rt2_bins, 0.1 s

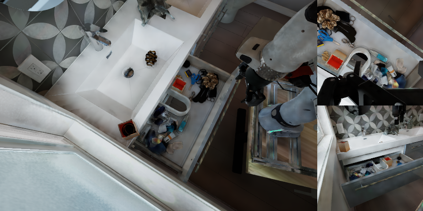R 318 35 207, -4 -4 -100, -30 95 -2, 88. Camera 554 326 751, 7 -29 -95, -97 -23 -1

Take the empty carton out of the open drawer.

0 132 124 121 128 126 124 0
